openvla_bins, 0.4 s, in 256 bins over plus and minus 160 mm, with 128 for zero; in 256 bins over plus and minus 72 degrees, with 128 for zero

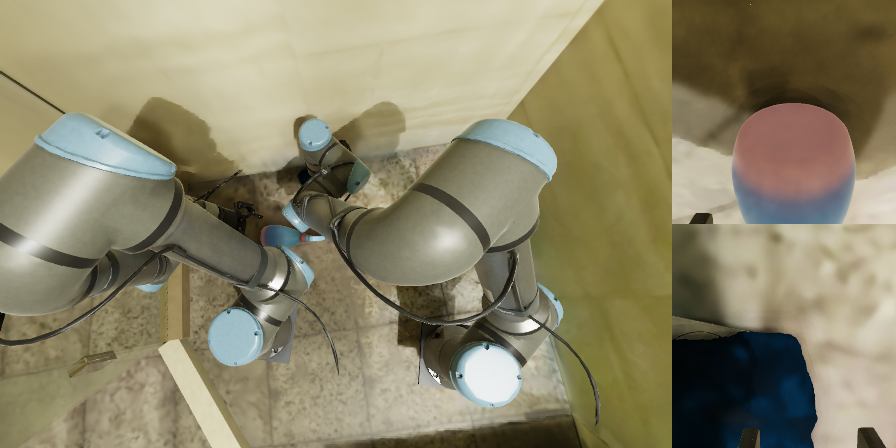R -36 -134 1009, 7 24 97, 35 90 -25, 50. L -248 24 1000, 58 24 78, 8 -97 24, 87. Camera 1059, -6 -25 -97

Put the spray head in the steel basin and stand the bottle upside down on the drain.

133 138 176 128 128 128 146 142 137 148 128 129 127 254
